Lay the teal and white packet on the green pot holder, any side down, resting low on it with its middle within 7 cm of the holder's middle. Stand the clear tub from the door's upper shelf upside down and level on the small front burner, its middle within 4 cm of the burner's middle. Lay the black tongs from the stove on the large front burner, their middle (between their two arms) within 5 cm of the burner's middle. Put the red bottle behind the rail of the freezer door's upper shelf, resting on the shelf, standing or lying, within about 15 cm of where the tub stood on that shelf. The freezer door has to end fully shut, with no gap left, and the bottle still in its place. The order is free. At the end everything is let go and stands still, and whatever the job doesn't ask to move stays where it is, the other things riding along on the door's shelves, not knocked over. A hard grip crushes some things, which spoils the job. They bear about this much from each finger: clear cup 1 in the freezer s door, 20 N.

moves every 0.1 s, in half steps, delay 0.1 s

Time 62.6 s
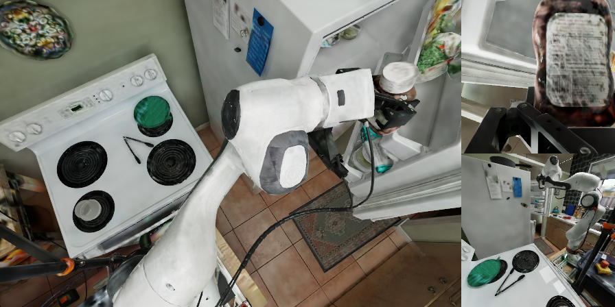C570 R582591315593524529465527590077e462636214

R520504520
R522504516
R520502514
R514500508
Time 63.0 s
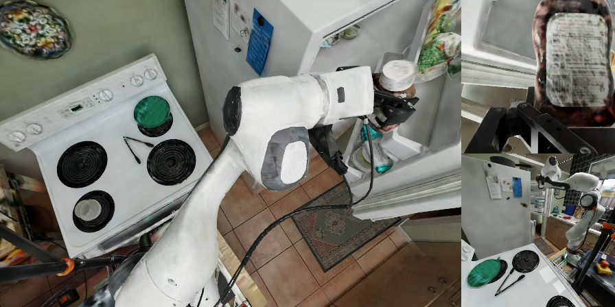C570 R584592316593524529465527590077e462636216

R506498504
hold
R494498500
R494500498
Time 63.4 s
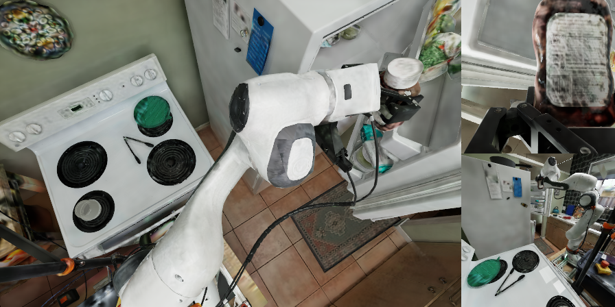C570 R586591317593524529465526590077e464636217

R496502498
R496504496
R496504496
R526504504498506488490
R554504513494514478490
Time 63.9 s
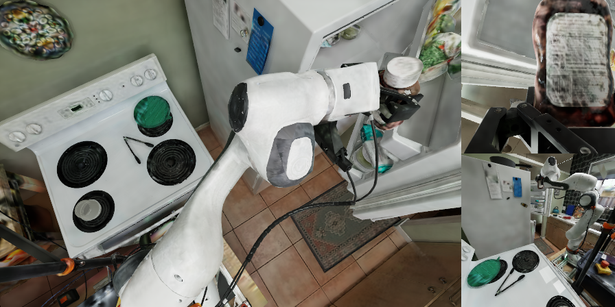C570 R586591317593523528466527590077e465636218

R582510523494518470490
R598514531494518468490
R602518531494516468490
R600518525496514468490
